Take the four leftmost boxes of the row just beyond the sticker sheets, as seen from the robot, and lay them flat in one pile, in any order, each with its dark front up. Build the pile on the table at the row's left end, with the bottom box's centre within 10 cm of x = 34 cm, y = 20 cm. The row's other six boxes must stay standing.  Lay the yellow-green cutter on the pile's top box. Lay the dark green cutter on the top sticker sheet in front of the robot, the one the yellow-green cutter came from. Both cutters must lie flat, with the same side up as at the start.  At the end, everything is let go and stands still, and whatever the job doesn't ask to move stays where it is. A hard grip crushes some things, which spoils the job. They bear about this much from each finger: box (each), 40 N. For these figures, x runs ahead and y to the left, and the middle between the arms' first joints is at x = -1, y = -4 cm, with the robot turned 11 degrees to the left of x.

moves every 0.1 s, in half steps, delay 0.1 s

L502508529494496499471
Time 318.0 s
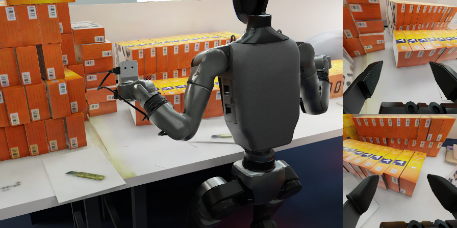C524 R596590564433527569572505569082e614599500 L471592508498529596599491505082e505595446

L503518557489492499471
L505518553489492499484
L505522553488492498500
L505522562488492498500
L508526577488492498500
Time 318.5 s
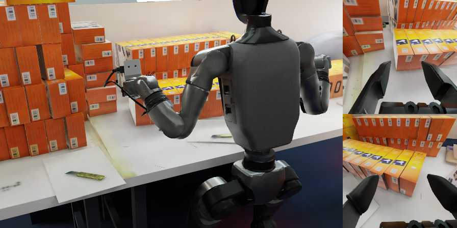C524 R596590564433527569572505569082e614599500 L472595520493535593599490511053e503597453

L505522553489494499500
L505526553488494498500
L504524559488492498500
L507522566488492498500
L507524554488494498500
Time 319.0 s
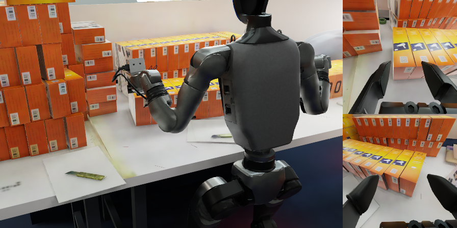C524 R596590564433527569572505569082e614599500 L473599534488542590598490518053e500598464

L505516532492496498500
L503512527494496499500
L503506527494496499500
L504504530494496499500
L504506525496496500500
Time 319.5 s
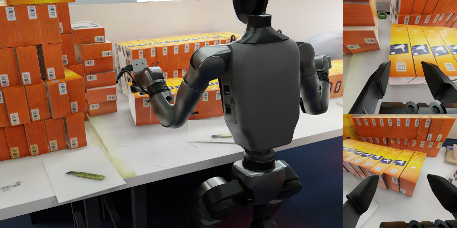C524 R596590564433527569572505569082e614599500 L473602540486548587597489522053e500598472

L504504523496496500500
L504500523
L504500523497498501500
L505502521
L504498518497498501500
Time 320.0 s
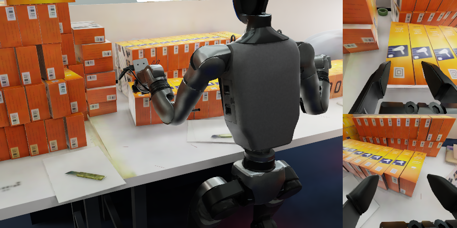C524 R596590564433527569572505569082e614599500 L474605543484551585596489525053e501598476

L502494513
L504492509
L503494506
L502492508
L502492508
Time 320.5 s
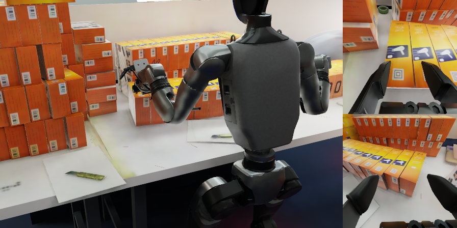C524 R596590564433527569572505569082e614599500 L474605544483552584596489526053e501597477

L503494506
L503496504
L501496503
hold
hold
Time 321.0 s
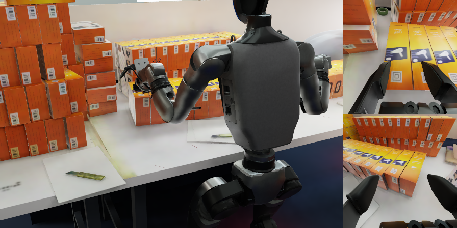C524 R596590564433527569572505569082e614599500 L474604545483551584596490526053e501597477

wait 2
L496510500
L491522500
L492532498
L497534494
L485524490499500502500
L475522487
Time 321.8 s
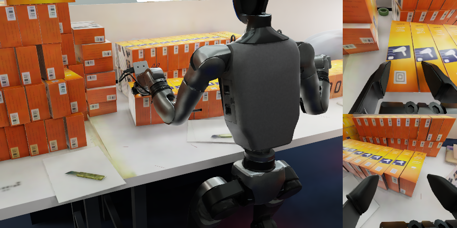C524 R596590564433527569572505569082e614599500 L472607545482549585596491525053e501598476

L478520486494498499500
L479520484493496505500
L479522484490496510500
L477522483490496515500
L484520487487498520500
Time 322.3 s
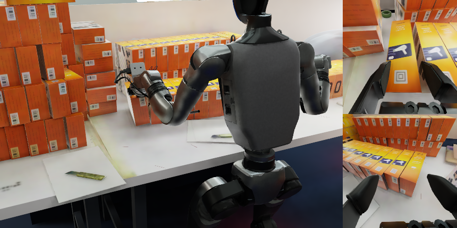C524 R596590564433527569572505569082e614599500 L468608544479549585597499525053e500597474

L491516491485498528500
L492504493485498531500
L491490495488498530500
L491490495492498518500
L494494494497498510500
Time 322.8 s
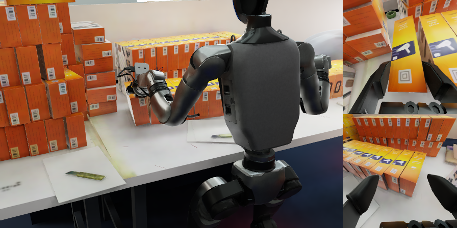C524 R596590564433527569572505569082e614599500 L466608544469550581595520524053e499597473

L496498495
L495498497
L494502494
L494502494
L496502495
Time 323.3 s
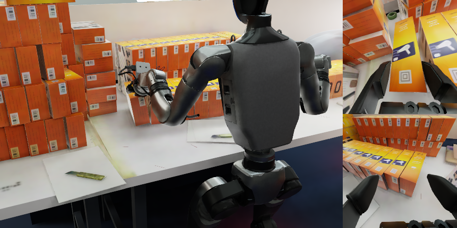C524 R596590564433527569572505569082e614599500 L466607544468550581595521524053e499597473

L496502495
L495500497
L496500498
hold
hold
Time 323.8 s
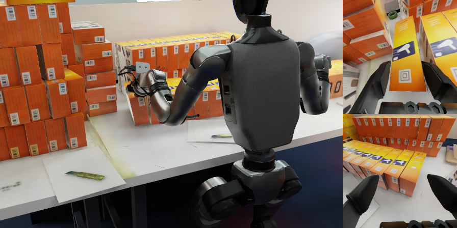C524 R596590564433527569572505569082e614599500 L466607543467550580594521525053e499597472

hold
L489504494504500489515
L480508491511500476515
L485514494519502465508
L496520498521502461500
L504512500514502474500
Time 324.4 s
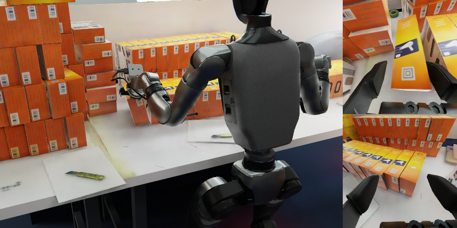C524 R596590564433527569572505569082e614599500 L463609542473549583596508527067e499597472

L508512502513502477500
L511512504513502475500
L511514504514502474500
L510514503518502471500
L506512501519502469500
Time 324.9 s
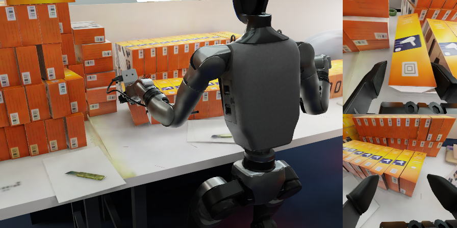C524 R596590564433527569572505569082e614599500 L463612541481544588595486528067e500598472

L506510501516502475500
L505504503509502484500
L508498507506502494500
L508498507
L508496507
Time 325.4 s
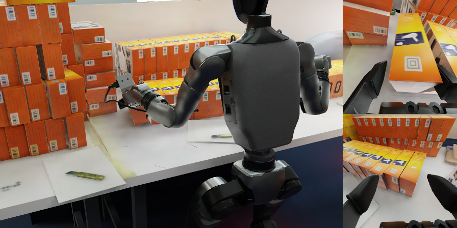C524 R596590564433527569572505569082e614599500 L463614541485542590593475528067e501598472

L508496507
L506496506
L505498503
L505498503
L504498502
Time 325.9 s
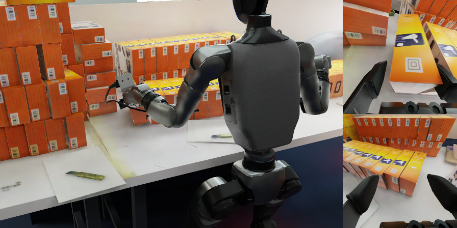C524 R596590564433527569572505569082e614599500 L463614541485540590593474527067e501598472

hold
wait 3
L504500502500500500460
L508498502500500500460
L506500501498500499460
L504500500498500499460
